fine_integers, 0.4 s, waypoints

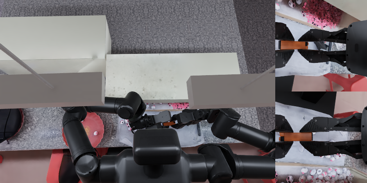R 212 -153 151, -8 46 -89, 99 17 0, 20. L 203 -106 167, 9 -52 -85, -98 -17 0, 20. Camera 50 54 1283, 30 -1 -95, -4 -100 0
21166,-15333,15115,-17649,-20990,-4333,2032,20349,-10636,16717,20838,-17501,5983,2011

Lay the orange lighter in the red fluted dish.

21240,-15310,15133,-17649,-20990,-4333,4406,20324,-10619,16704,20826,-17499,5959,957
